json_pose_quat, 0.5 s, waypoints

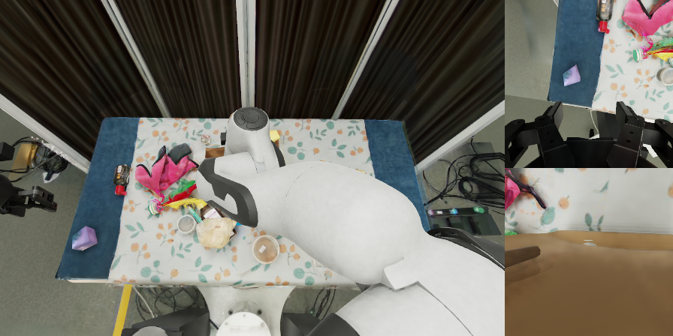R 482 36 127, -4 16 -99, 19 -97 -17, 56. L 324 457 321, 0 1 -100, 20 -98 -1, 62. Camera 189 -44 900, 40 4 -92, 5 -100 -2
{"right": {"position": [0.482, 0.036, 0.127], "rotation": [0.083, -0.992, -0.094, 0.010], "gripper": 0.056}, "left": {"position": [0.324, 0.457, 0.321], "rotation": [0.003, -0.995, -0.099, 0.001], "gripper": 0.062}}

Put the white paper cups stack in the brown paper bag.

{"right": {"position": [0.483, 0.036, 0.117], "rotation": [0.083, -0.992, -0.096, 0.009], "gripper": 0.057}, "left": {"gripper": 0.061}}
